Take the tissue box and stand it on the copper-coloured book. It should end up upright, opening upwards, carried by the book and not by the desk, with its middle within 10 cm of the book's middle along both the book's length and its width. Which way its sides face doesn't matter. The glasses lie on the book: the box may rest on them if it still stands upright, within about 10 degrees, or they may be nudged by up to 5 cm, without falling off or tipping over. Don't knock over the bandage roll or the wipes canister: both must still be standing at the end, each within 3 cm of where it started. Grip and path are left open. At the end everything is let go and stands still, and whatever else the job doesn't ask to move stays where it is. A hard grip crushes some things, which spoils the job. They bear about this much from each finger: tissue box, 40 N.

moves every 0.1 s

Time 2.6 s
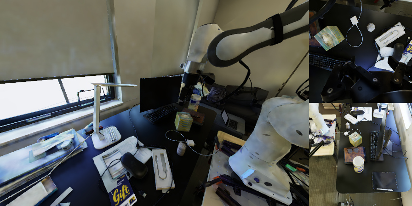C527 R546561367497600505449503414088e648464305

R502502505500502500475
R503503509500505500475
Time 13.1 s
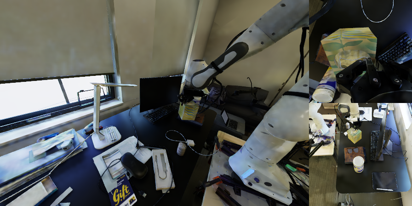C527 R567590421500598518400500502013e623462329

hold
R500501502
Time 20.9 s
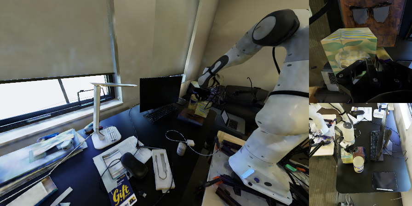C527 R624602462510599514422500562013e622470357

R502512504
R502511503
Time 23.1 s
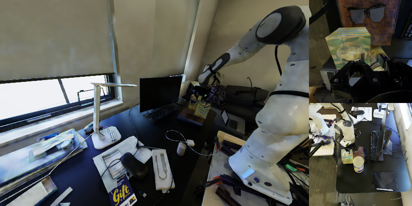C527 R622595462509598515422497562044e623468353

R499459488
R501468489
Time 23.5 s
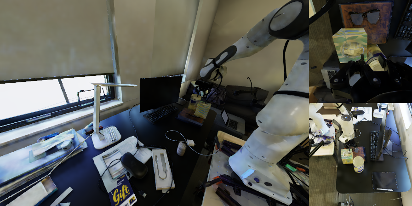C527 R621585461508598515421496562044e625466346

R506499494498501497500
R506501494498501497500
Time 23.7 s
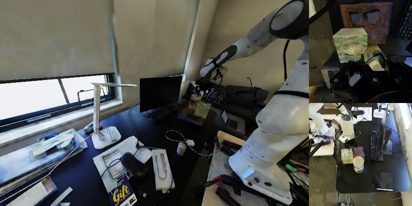C527 R621585461508599515421497562044e625465346

R506501495498501497500
R506501495498501497500
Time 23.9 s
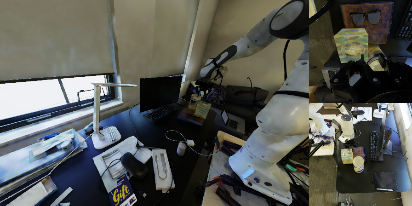C527 R621585460509599515421498562044e625465346

R504500496
R502499498
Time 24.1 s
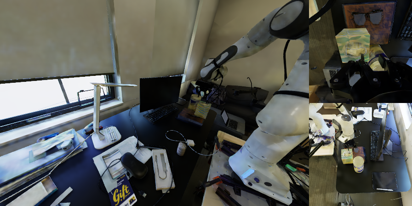C527 R622586459510599514422499562044e625465346

hold
hold
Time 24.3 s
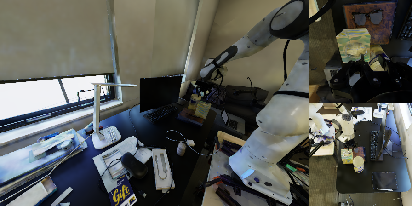C527 R622586459510599513422500562044e625465346

hold
hold
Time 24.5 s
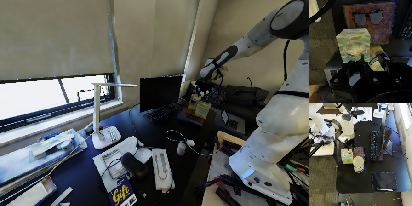C527 R622585459510599513422500563044e625465346

hold
hold
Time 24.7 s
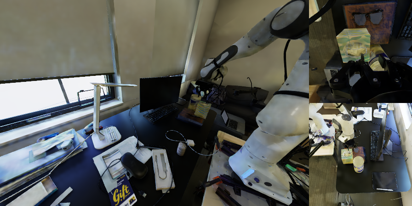C527 R622585459510599513422500563044e625465346

hold
hold
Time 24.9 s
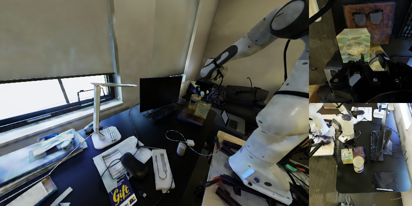C527 R622585459510599514422500563044e625465346

hold
hold
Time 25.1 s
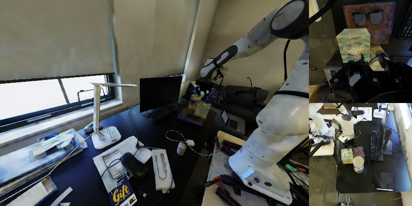C527 R622585459510599514422500563044e625465346

hold
hold
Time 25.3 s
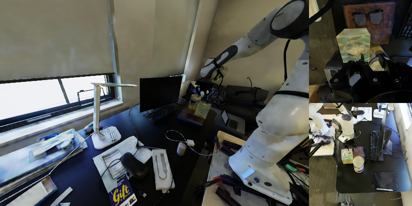C527 R622585459510599514422500563044e625465346

hold
hold
